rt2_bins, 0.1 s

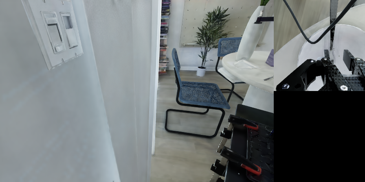R 638 -63 85, -7 9 -99, 73 69 1, 28. Camera -488 285 433, 69 51 -52, 58 -81 -2

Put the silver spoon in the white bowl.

0 144 137 132 118 125 135 171
